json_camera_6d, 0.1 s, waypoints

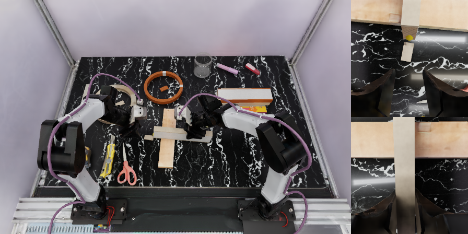R 51 71 1008, -70 35 62, 5 -85 53, 22. L -151 54 994, 74 33 58, 4 84 -54, 45. Camera 949, -2 -52 -85
{"right": {"position": [0.051, 0.071, 1.008], "rotation": [-0.710, -0.401, -0.579, 0.049, -0.848, 0.527], "gripper": 0.022}, "left": {"position": [-0.151, 0.054, 0.994], "rotation": [0.669, -0.423, -0.611, 0.044, 0.843, -0.536], "gripper": 0.045}}

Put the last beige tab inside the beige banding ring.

{"right": {"position": [0.050, 0.071, 1.008], "rotation": [-0.706, -0.394, -0.589, 0.031, -0.847, 0.530], "gripper": 0.000}, "left": {"position": [-0.138, 0.056, 0.994], "rotation": [0.640, -0.420, -0.644, 0.010, 0.842, -0.539], "gripper": 0.045}}
